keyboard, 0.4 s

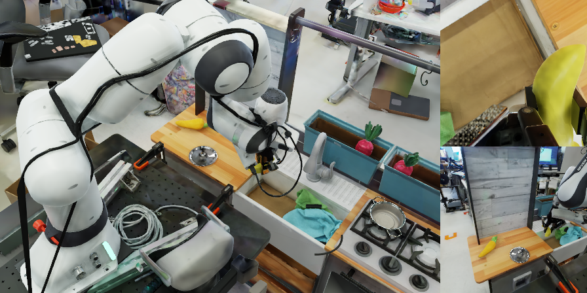R 136 1011 931, 0 99 17, -37 -16 92, 26. Camera 1061, 0 70 71, 100 0 0

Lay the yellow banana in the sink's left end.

> d12 f8 s6 i1 e15 j1 x26
